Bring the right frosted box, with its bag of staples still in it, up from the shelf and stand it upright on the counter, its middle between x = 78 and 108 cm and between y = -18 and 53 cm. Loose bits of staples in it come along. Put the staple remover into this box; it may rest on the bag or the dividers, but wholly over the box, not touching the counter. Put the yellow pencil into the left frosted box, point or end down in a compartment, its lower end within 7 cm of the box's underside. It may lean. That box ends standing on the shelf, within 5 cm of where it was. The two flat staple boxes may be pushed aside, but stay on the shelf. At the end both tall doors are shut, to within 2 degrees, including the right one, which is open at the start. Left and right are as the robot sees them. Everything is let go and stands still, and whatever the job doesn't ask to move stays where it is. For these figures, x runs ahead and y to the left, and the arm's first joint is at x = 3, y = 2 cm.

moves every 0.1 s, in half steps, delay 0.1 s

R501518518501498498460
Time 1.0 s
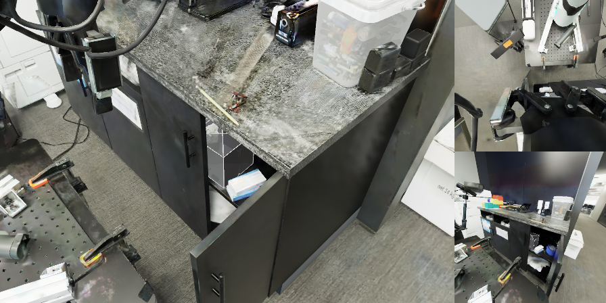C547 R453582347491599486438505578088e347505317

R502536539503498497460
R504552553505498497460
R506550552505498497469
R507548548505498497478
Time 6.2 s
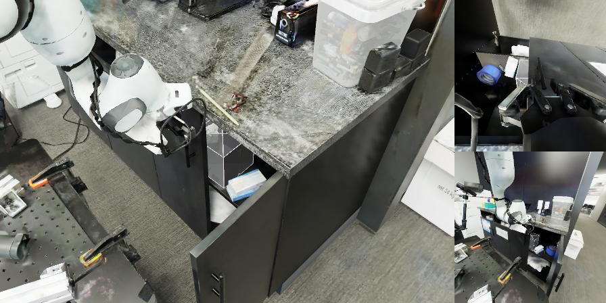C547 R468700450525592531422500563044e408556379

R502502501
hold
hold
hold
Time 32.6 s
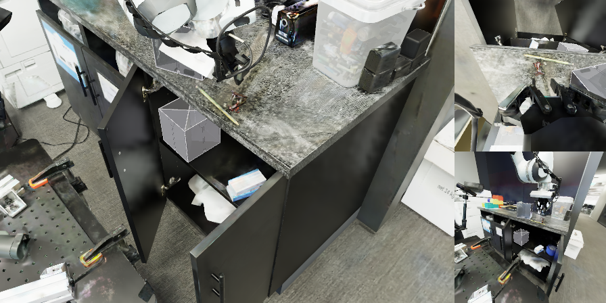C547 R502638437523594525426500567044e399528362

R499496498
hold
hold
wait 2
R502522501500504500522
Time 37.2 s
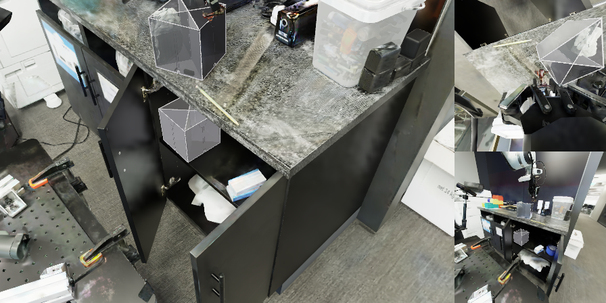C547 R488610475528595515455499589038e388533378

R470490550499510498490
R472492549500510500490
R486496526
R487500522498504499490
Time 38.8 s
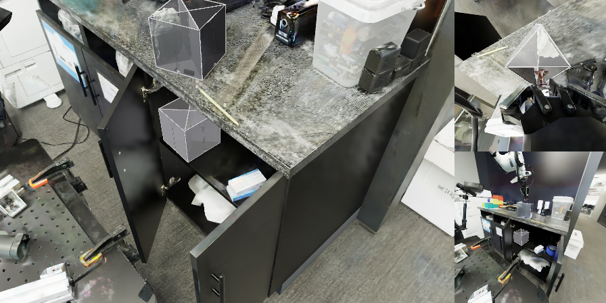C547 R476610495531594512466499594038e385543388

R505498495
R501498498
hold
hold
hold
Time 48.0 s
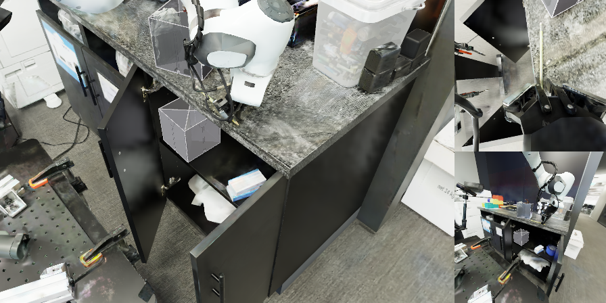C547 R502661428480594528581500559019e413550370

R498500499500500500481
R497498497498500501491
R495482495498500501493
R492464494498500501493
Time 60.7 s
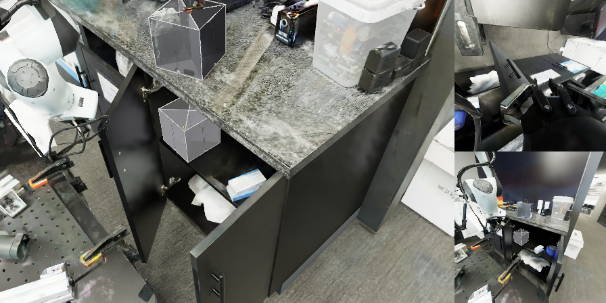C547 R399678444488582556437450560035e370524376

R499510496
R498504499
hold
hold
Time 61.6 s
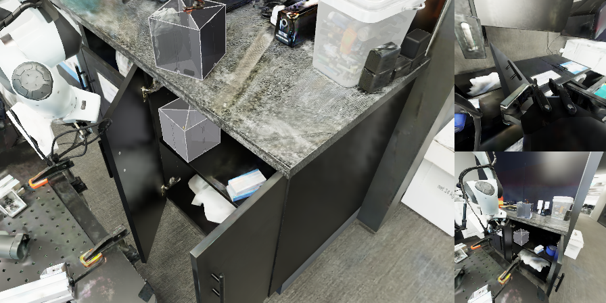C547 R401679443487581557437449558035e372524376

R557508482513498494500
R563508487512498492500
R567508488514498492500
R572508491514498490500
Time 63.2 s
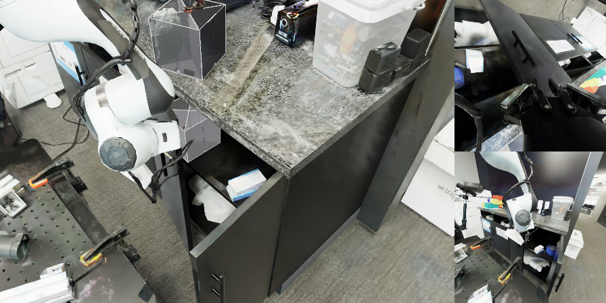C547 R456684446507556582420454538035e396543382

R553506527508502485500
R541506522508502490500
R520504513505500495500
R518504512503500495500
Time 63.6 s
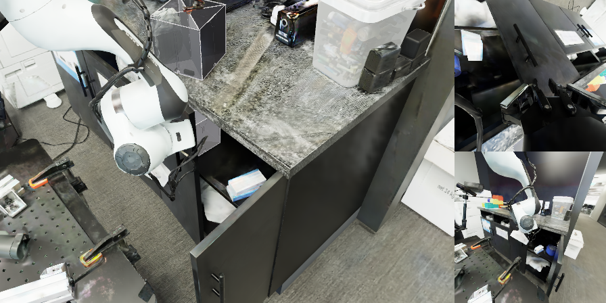C547 R465685451512551585417458537035e398549383

R518502512502500493500
R521502515504502493500
R518504512503502495500
R515504510503500495500
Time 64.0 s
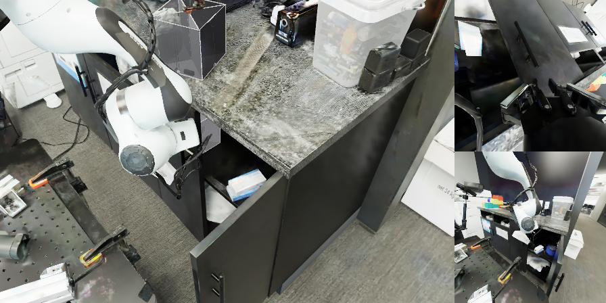C547 R468685453514549586416461537035e399551384

R515502510
R515502510503500495500
R513502509503502495500
R508502506
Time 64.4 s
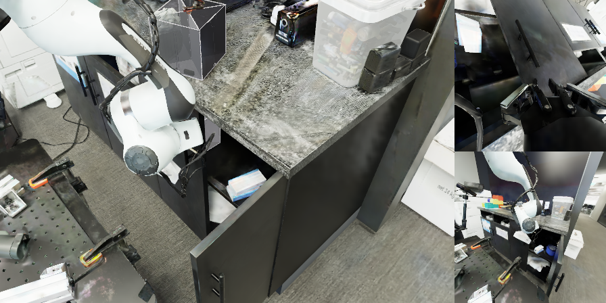C547 R470685454516548586415462536035e400553385

R503502503
hold
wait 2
R504492478496498501500
R508482454490498503500
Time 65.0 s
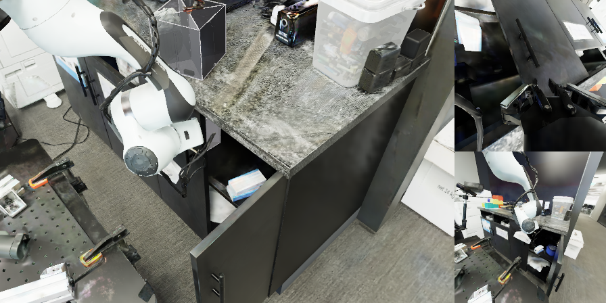C547 R471686454516548586414463536035e400552384

R513470434488498503500
R516466436490498503500
R512476439491498505500
R516480438493498504500
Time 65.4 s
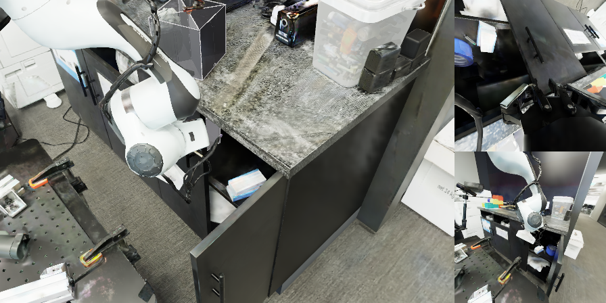C547 R475680441514555582415464538035e400546380

R518474437493498504500
R519474439493498504500
R517474440493498504500
R517476440493498504500
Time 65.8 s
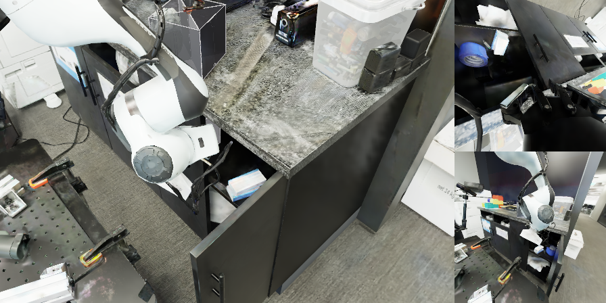C547 R480675428513560579415465540035e401541375

R519476439493498504500
R523476438495498503500
R521478438495498503500
R519480439493498504500
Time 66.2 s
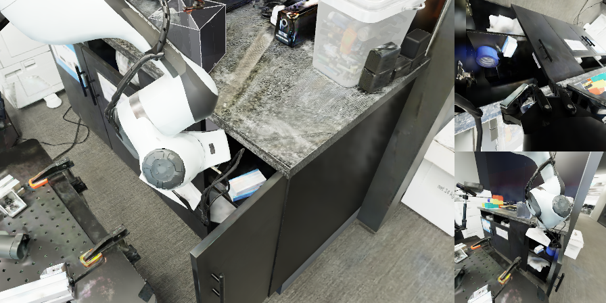C547 R485671415511563577416465541035e402538371

R521478438493498504500
R523478440493498504500
R523482440493498504500
R523484440493498506500e515492471
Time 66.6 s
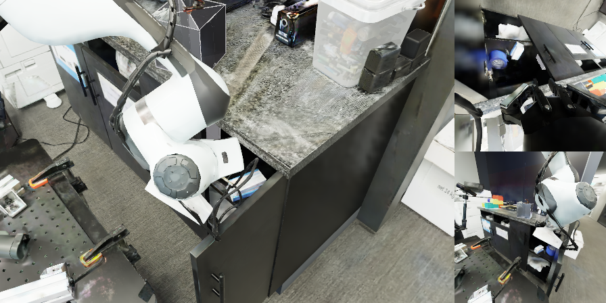C547 R490667402509568573416466542035e404536367

R523484440491498506500e513492472
R527482439493498504500
R527484439493498504500
R523488440491498506500
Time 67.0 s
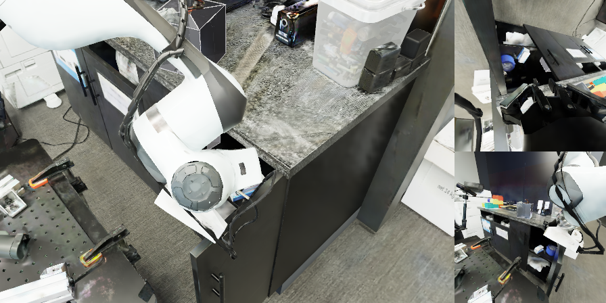C547 R496664389506572569416466543035e407536362

R525492437491498505500
R527494437491498505500
R527496437489498507500
R527498439489498507500
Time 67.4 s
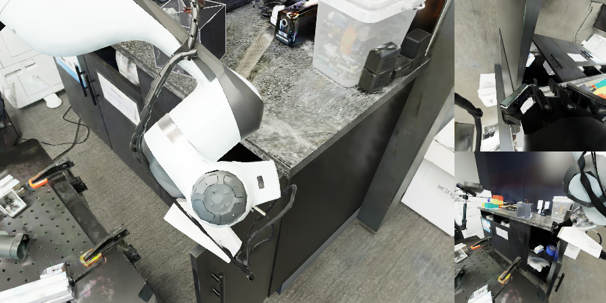C547 R502663375503577564417466545035e410537360

R525502439489498507500
R522508436489498507500
R524508436488496508500
R521518438486496508500
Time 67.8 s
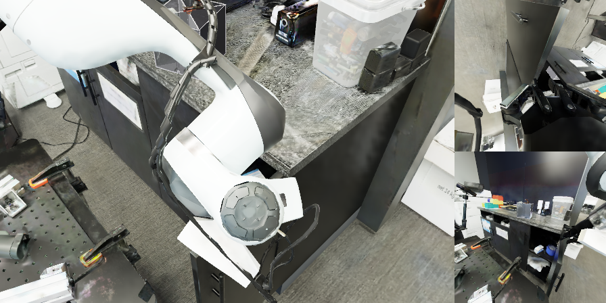C547 R507664362499582558418466546035e415542357

R515528440484498509500e527528484
R510534444486498508500e525528485
R500542452486498508500
R488552462486498510500
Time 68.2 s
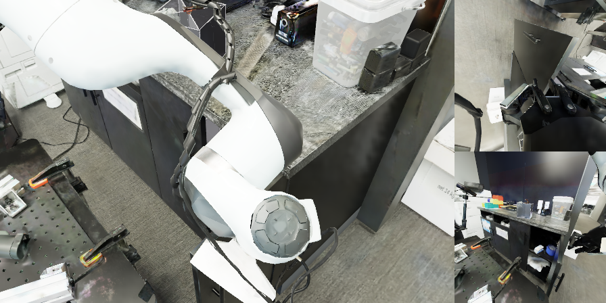C547 R509670350494587549419467548035e419548356

R481556474486496508500
R478542489489498505500
R473526501495500503500
R462512514501500502500
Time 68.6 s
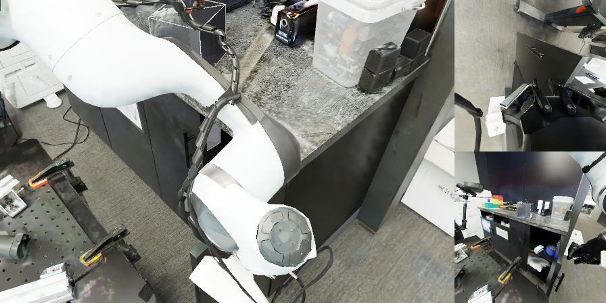C547 R504680347488590542420466550035e421552357

R460506521504500499500
R453500533508502498500
R443500542512504497500
R447504541510502497500e479462497
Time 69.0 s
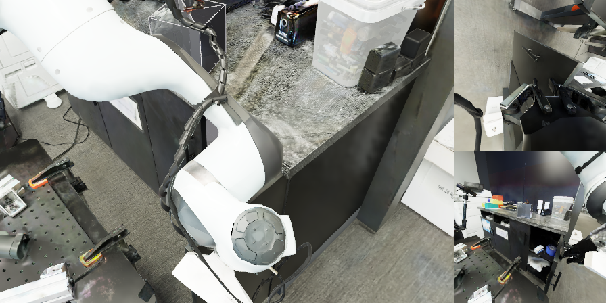C547 R495681353489588547420464548035e418548359

R453504542508502498500e481466497
R459500548510502497500
R454500552512502497500
R454504558509502495500
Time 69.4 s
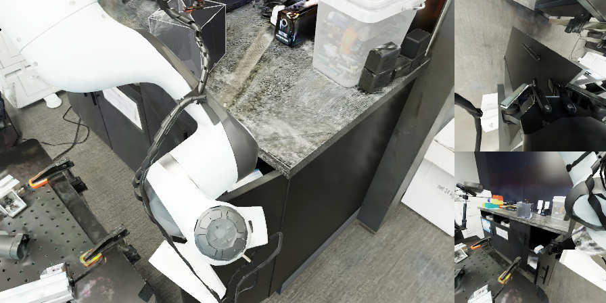C547 R486682363492584553420462547035e414542360

R461504562509504495500
R465504563509504495500
R469504562509502495500
R473502563509502495500
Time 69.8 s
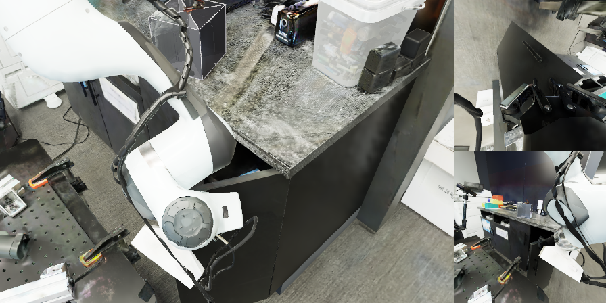C547 R479683376495581559420462546035e410539362

R476502566511504495500
R481504567509504495500
R485504568509504495500
R492502569509502495500e495498505
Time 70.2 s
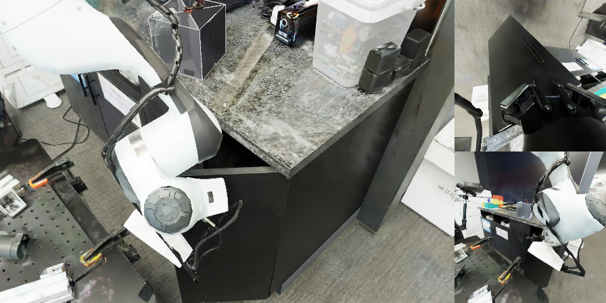C547 R476684390499576565420461545035e408539364

R496502571509502494500e498502507
R504502569509504494500
R506502569509504494500
R510506568509504494500
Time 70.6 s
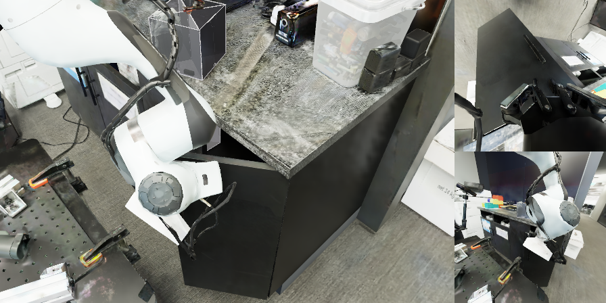C547 R476684405504571570419461544035e408540366

R516508568507504494500
R520506567509504494500
R524506566508504492500
R527506563508504492500
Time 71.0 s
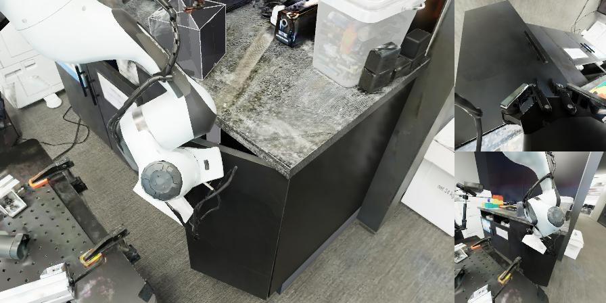C547 R479685419509566574418462543035e408544370

R528506557507504494500
R519504538505502497500
R517504526503502495500
R518502522503502495500
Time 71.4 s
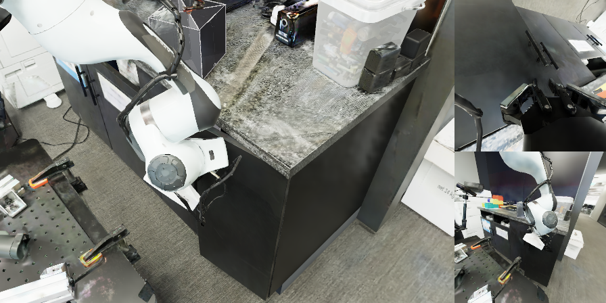C547 R484686428513563577418464543035e409548373

R519502526505502495500
R515504525
R513504517503502497500
R512502513
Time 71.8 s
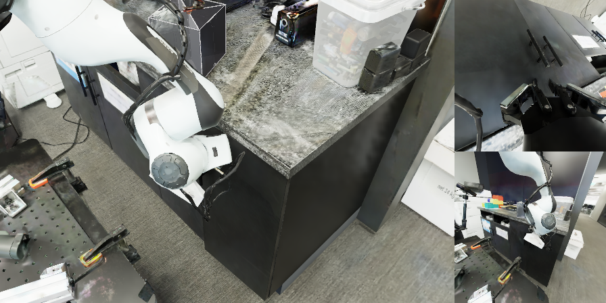C547 R487687432515561578417465543035e410551374

R509500512
R509502512501502498500
R509502512
R507502511
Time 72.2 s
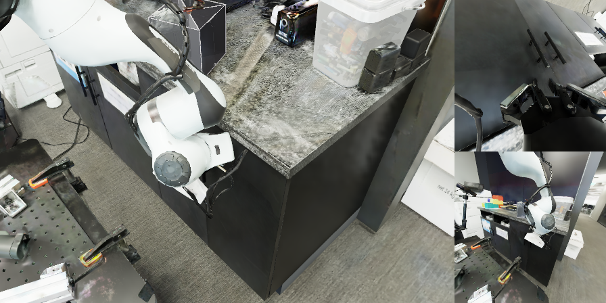C547 R489687434517559579417465544035e410552374

R506500509
R506498507
R506498507
R506498507
R506498507
R506498507
R506498507
R506498507
R490486494501500498540
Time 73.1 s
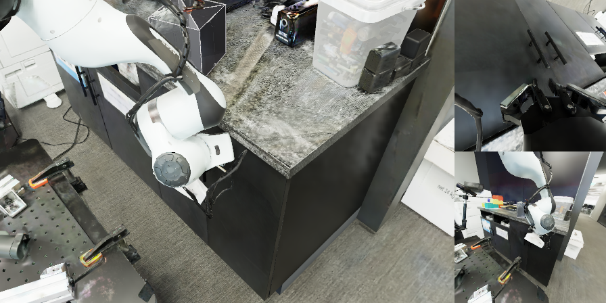C547 R489687435517560579417465544035e410551374

R474476480501500498540
R455456464502502499540
R449444458500500500540
R450424462500500500532
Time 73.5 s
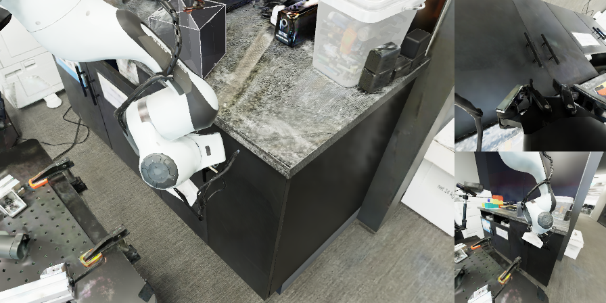C547 R482680429518559579417466544064e406543371

R448414462500500500524
R449406464500500500515
R453406463498498501506
R458404468
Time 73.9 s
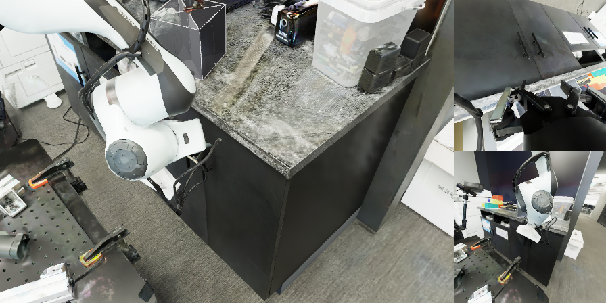C547 R473661422518558579417466544088e396526361

R461402471
R475444484
R488486493
R498516501
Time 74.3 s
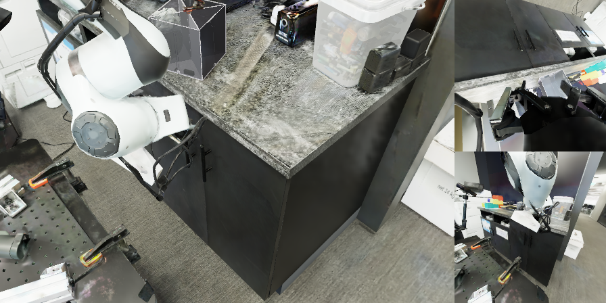C547 R468648418518559579417466544088e388516352

R499508502
R500496500
hold
hold
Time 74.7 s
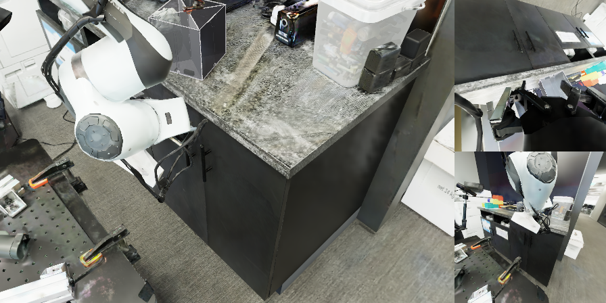C547 R468649418517559579417466544088e388517353

hold
hold
hold
hold
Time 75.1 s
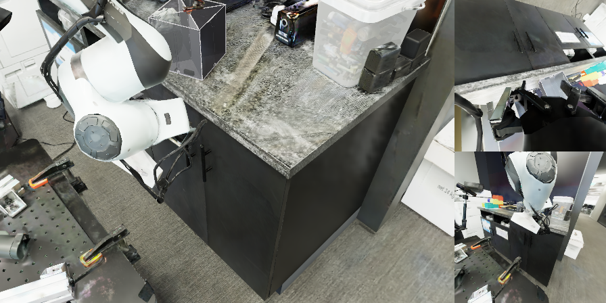C547 R468649418517559579417466544088e388517353

hold
hold
hold
hold
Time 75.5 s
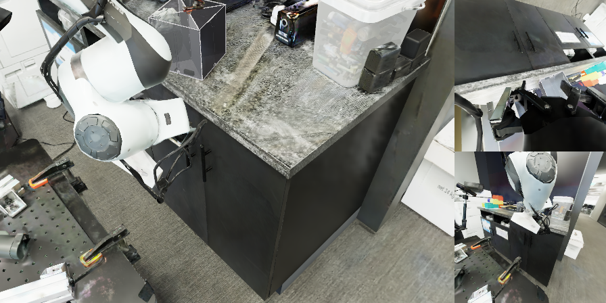C547 R468649418517559579417466544088e388517353

hold
hold
hold
hold
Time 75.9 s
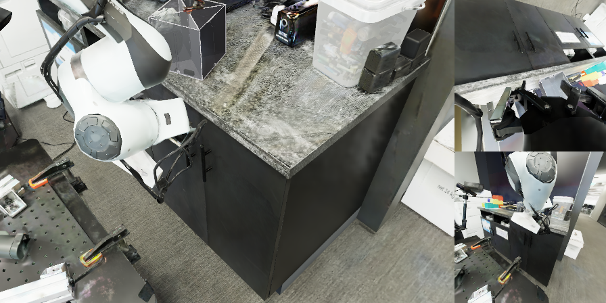C547 R468649418517559579417466544088e388517353

hold
hold
hold
hold
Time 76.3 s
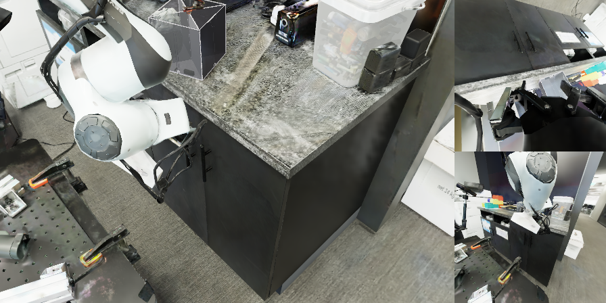C547 R468649418517559579417466544088e388517353

done
